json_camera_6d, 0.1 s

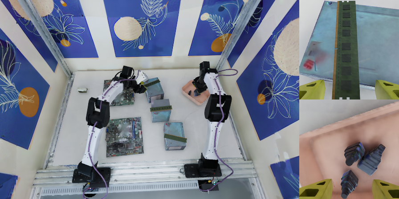R 333 -77 1147, 0 29 96, 43 86 -26, 38. L -38 -92 1123, 67 7 74, 44 76 -47, 46. Camera 1002, 1 -53 -85
{"right": {"position": [0.333, -0.077, 1.147], "rotation": [0.901, -0.416, 0.123, 0.434, 0.862, -0.262], "gripper": 0.038}, "left": {"position": [-0.038, -0.092, 1.123], "rotation": [0.594, -0.644, -0.482, 0.441, 0.762, -0.475], "gripper": 0.046}}

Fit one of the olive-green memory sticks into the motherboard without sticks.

{"right": {"position": [0.310, -0.098, 1.101], "rotation": [0.895, -0.425, 0.135, 0.446, 0.861, -0.246], "gripper": 0.038}, "left": {"position": [-0.042, -0.091, 1.127], "rotation": [0.587, -0.647, -0.486, 0.442, 0.759, -0.477], "gripper": 0.046}}
